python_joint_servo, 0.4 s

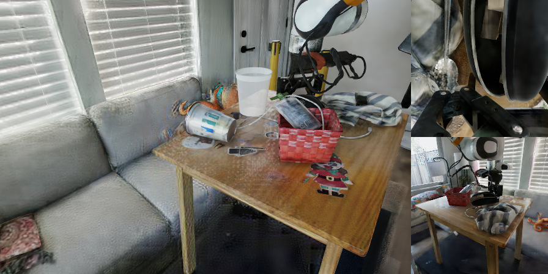R joints -5 4 -3 -122 0 127 18, 553 -72 29, 1 0 -100, 42 91 1, 73. Camera 144 601 337, 71 -52 -48, -62 -79 -6
arm.servo_j([-0.085, 0.071, -0.047, -2.122, 0.003, 2.220, 0.313])
arm.gripper.move(0.073)

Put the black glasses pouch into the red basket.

arm.servo_j([-0.084, 0.067, -0.047, -2.108, 0.000, 2.189, 0.315])
arm.gripper.move(0.033)
